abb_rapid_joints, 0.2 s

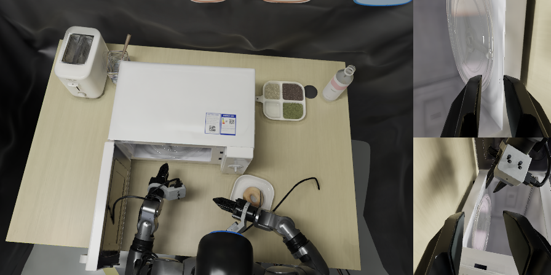R joints -20 -43 32 -18 -51 -34 13, 210 18 118, 27 92 -28, 9 27 96, 35. L joints -1 33 6 -25 58 2 -37, 312 199 92, 87 -11 -47, -47 4 -88, 19. Camera 76 56 1138, 32 1 -95, 8 -100 1
T_ROB_R: MoveAbsJ [-19.8,-42.5,31.8,-17.8,-50.6,-34.4,12.6], vmax, fine, tool0;
T_ROB_R: g_MoveTo 35.4;
T_ROB_L: MoveAbsJ [-0.9,33.2,5.7,-25.0,58.3,2.3,-37.2], vmax, fine, tool0;
T_ROB_L: g_MoveTo 19.5;

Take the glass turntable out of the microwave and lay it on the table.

T_ROB_R: MoveAbsJ [-20.0,-42.4,31.4,-16.6,-51.0,-33.8,12.8], vmax, fine, tool0;
T_ROB_R: g_MoveTo 35.3;
T_ROB_L: MoveAbsJ [-1.3,33.1,5.3,-25.8,58.5,2.5,-37.2], vmax, fine, tool0;
T_ROB_L: g_MoveTo 20.0;
